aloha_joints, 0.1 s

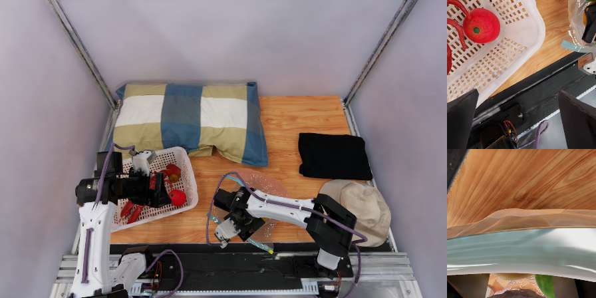R joints 63 104 68 -58 -1 -67, 160 -67 35, -5 -6 -100, 77 63 -8, 57. L joints 6 60 67 -75 33 14, 186 241 215, 36 -52 -78, -33 -85 41, 83. Camera -87 32 985, 50 0 -87, -1 -100 -1
[0.110, 1.052, 1.162, -1.304, 0.583, 0.246, 0.90, 1.092, 1.818, 1.187, -1.017, -0.017, -1.168, 0.62]

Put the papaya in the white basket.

[0.110, 1.052, 1.162, -1.304, 0.583, 0.246, 0.90, 1.091, 1.821, 1.211, -1.048, -0.019, -1.169, 0.57]
